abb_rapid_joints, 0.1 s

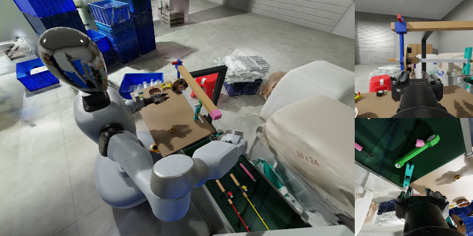R joints -99 -32 42 94 -94 18 43, 507 -287 566, 31 54 -78, -79 61 10, 43. L joints 100 -39 -14 -138 -26 -7 -37, 420 190 585, 99 -14 2, -14 -99 -1, 40. Camera 75 -585 1304, 32 57 -76, 87 -49 0
T_ROB_R: MoveAbsJ [-99.4,-32.1,42.1,94.5,-93.7,17.5,42.9], vmax, fine, tool0;
T_ROB_R: g_MoveTo 42.9;
T_ROB_L: MoveAbsJ [100.3,-39.0,-14.5,-138.4,-26.0,-7.3,-36.7], vmax, fine, tool0;
T_ROB_L: g_MoveTo 39.7;

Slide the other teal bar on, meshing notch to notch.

T_ROB_R: MoveAbsJ [-99.8,-34.9,42.1,95.3,-91.7,21.9,38.8], vmax, fine, tool0;
T_ROB_R: g_MoveTo 44.4;
T_ROB_L: g_MoveTo 40.4;
